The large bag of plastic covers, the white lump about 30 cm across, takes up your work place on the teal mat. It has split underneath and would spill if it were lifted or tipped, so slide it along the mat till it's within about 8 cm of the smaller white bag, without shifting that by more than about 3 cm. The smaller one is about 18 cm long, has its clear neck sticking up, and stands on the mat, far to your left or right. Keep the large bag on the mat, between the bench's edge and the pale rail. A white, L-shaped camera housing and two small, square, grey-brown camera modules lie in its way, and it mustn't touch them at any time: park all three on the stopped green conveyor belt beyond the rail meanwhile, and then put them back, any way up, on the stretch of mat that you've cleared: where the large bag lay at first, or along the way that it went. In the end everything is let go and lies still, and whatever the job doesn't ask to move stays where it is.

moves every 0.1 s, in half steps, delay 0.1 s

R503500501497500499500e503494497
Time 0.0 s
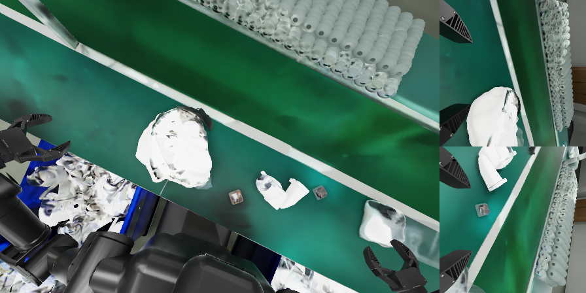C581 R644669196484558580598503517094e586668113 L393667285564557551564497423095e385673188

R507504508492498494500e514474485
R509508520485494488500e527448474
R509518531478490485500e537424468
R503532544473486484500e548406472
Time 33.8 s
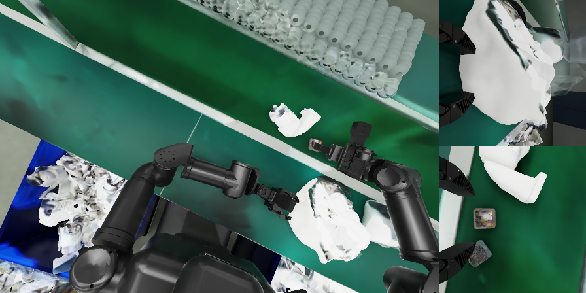C581 R624701276510594533596499474076e620615183 L597715207580542456452500412062e465668251

L486496496
L472496504
L478498504
L490502501e489506498
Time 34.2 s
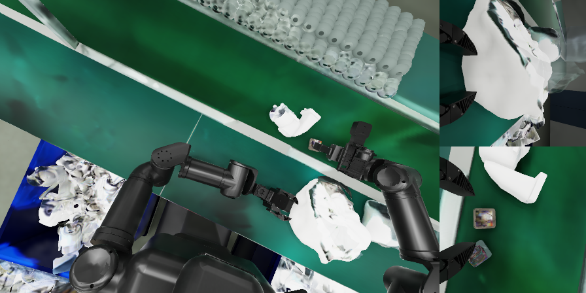C581 R624701276510594533596499474076e620615183 L594714207580540456452500413062e463669251

L497500497e494508496
hold
L497502503
L496502501
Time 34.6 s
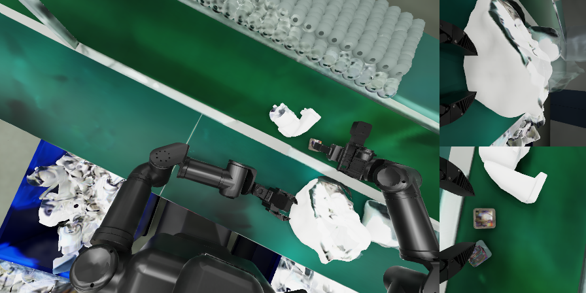C581 R624701276510594533596499474076e620615183 L594714207580540455451500413062e462669251

L498502501
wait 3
R501518504 L482496509
R501538510500502500500 L462492518
R502562516 L434484534
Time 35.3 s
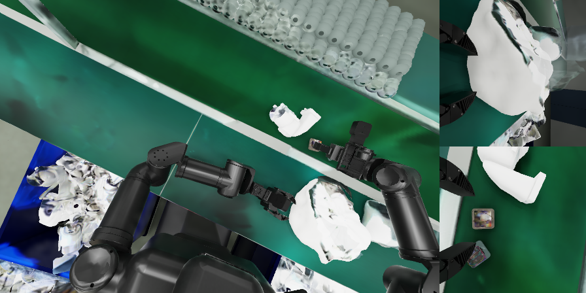C581 R624702277510594534596500473076e619616184 L591714208580540455451500413062e458669252

R504576518 L414478544
R505566513498502501487 L397476551
R505550509498502501487 L393474551
R504524505500500500460 L389476552
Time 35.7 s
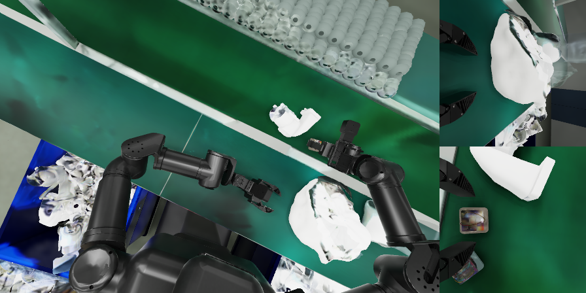C581 R624714281509594533596500473071e617620189 L572711218580541455451500413062e440665258

R501508497500500500460 L388480550
R501502497500500500461 L388482550
R499502498500500500477 L388482550
R498502501500500500483 L389482552
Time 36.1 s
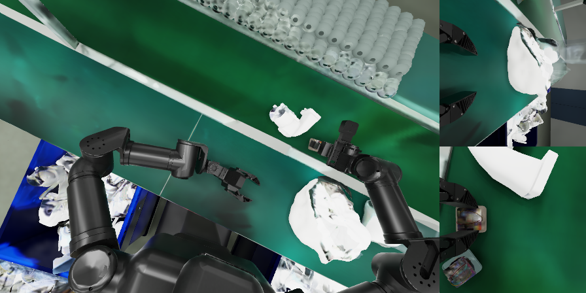C581 R625716281509594533596500472035e617621190 L549706229580540455451500413062e417657258

R498502501500500500484 L389484552
R500502500500500500484 L389484552
L388484555
L388484555
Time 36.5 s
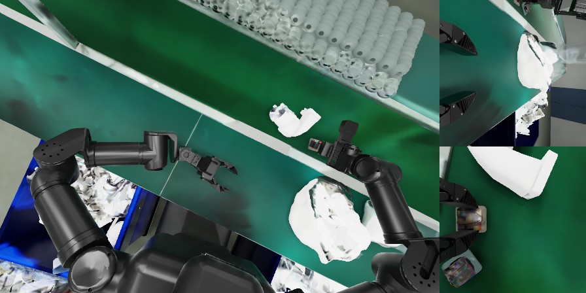C581 R625716281509594533596500472035e617621190 L526703239580540455451500413062e398648252

L389484557
L389486559
L390484561
L399484557
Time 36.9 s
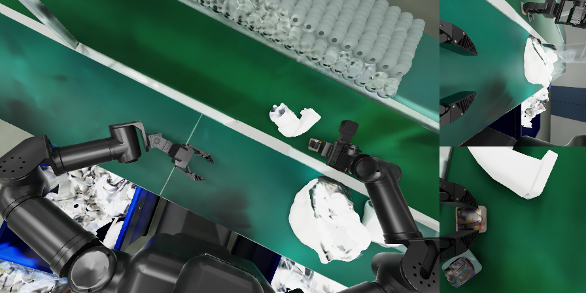C581 R625716281509594533596500472035e617621190 L502700250579540454450499413062e384640243

L406486553
L429490540
L449492531
L478494514
